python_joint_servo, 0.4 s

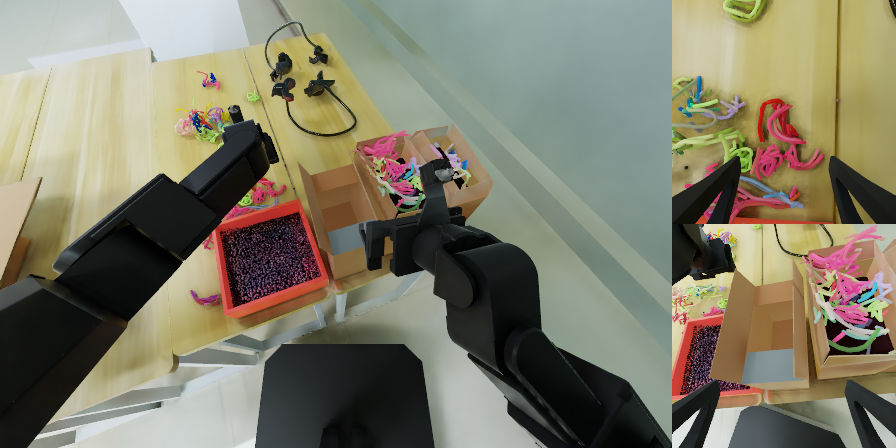R joints -2 16 44 -135 -2 -37 75, 415 -62 274, 70 34 -63, 29 -94 -18, 99. L joints 40 -18 -45 66 42 52 -57, 688 239 121, 45 19 -87, 39 -92 0, 68. Torso joints 25. Base. Camera 219 26 623, 49 0 -87, 0 -100 0
right.servo_j([-0.035, 0.284, 0.775, -2.364, -0.042, -0.639, 1.311])
right.gripper.move(0.099)
left.servo_j([0.695, -0.313, -0.793, 1.144, 0.732, 0.916, -0.989])
left.gripper.move(0.068)
torso.move(0.025)
base.move(0.000, 0.000, 0.000)

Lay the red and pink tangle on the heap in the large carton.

right.gripper.move(0.100)
left.servo_j([0.708, -0.230, -0.737, 0.859, 0.803, 0.742, -0.798])
left.gripper.move(0.070)
